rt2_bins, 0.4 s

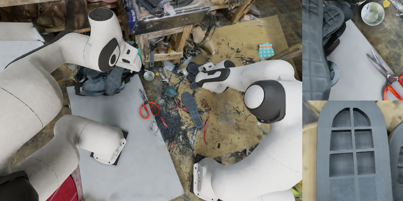R 585 -173 50, 14 14 -98, 70 69 20, 78. L 335 309 368, 1 0 -100, -1 -100 0, 78. Camera 41 66 922, 30 10 -95, 30 -95 0

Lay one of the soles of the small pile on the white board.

0 129 130 117 128 128 128 0 128 128 128 128 128 128 0
